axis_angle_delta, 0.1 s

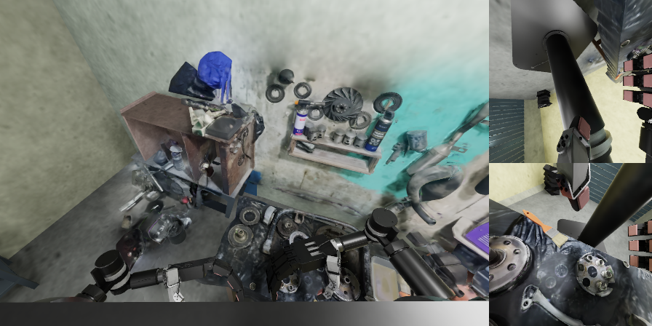R 277 -223 118, -93 38 -1, 27 64 -72, 109, tips -35 86 165, 43 202 221, 43 230 197, 42 249 165. L 225 121 146, -63 -59 50, -17 74 65, 109, tips -30 -94 162, 34 -209 207, 30 -235 182, 27 -252 149. Base. Camera 108 -2 914, 71 0 -71, 0 -100 0

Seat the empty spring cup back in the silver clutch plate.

right position: 0.1 0.7 -0.2; rotation: -0.86 0.01 0.50 1.7; gripper: 10.9; thumb: 0.1 0.0 0.0; index: 0.0 0.0 0.0; middle: 0.0 0.0 0.0; ring: 0.0 0.0 0.0
left position: 0.4 -0.6 -0.7; rotation: 0.95 -0.27 -0.13 2.9; gripper: 10.9; index: 0.1 0.0 0.0; middle: 0.0 0.0 0.0; ring: 0.1 0.0 0.0
base: 0.0 0.0 0.0
